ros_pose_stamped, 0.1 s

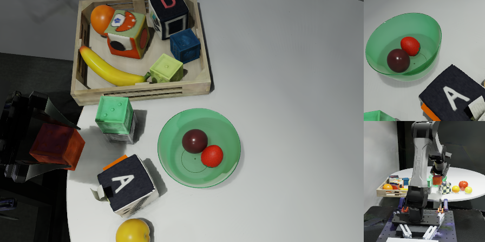R 473 -80 144, 80 -5 -60, -23 -94 -24, 55. Camera 645 -240 543, 2 43 -90, 100 -7 -1
pose: {position: {x: 0.4726, y: -0.0795, z: 0.1437}, orientation: {x: -0.881, y: 0.159, z: -0.443, w: 0.054}}
gripper: {position: 0.0554}

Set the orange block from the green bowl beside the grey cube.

pose: {position: {x: 0.4781, y: -0.0814, z: 0.1269}, orientation: {x: -0.869, y: 0.151, z: -0.462, w: 0.092}}
gripper: {position: 0.0159}
